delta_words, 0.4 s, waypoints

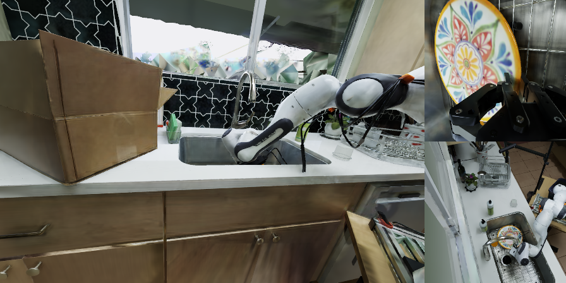R 299 461 718, 61 79 6, -78 61 -12, 19. Camera 510, 3 33 94, 100 -10 0

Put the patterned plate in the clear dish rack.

R right 16 up 58 away 6 tipaway 3 ccw 1 tipright 10 close 19
